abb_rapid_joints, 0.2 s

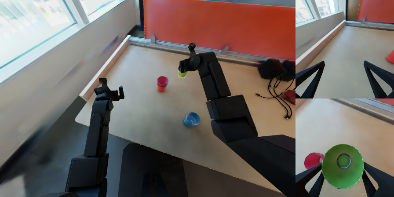R joints -30 14 12 -82 -20 2 72, 682 -212 197, 59 13 -80, 21 -98 -1, 77. L joints -5 -5 2 105 4 0 -33, 552 236 170, 92 2 -38, 2 -100 -1, 99. Torso joints 32. Base. Camera 217 23 612, 50 1 -86, -1 -100 -2
T_ROB_R: MoveAbsJ [-29.7,14.3,12.0,-82.1,-20.4,1.8,71.7], vmax, fine, tool0;
T_ROB_R: g_MoveTo 77.4;
T_ROB_L: MoveAbsJ [-4.6,-4.7,1.8,105.2,4.3,0.3,-33.2], vmax, fine, tool0;
T_ROB_L: g_MoveTo 99.4;
Set_torso [32.2];
Set_base [0.0,0.0,0.0];

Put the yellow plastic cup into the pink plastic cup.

T_ROB_R: MoveAbsJ [-30.0,14.8,13.1,-82.5,-22.6,5.4,71.9], vmax, fine, tool0;
T_ROB_R: g_MoveTo 66.3;
Set_base [-0.2,0.0,0.0];
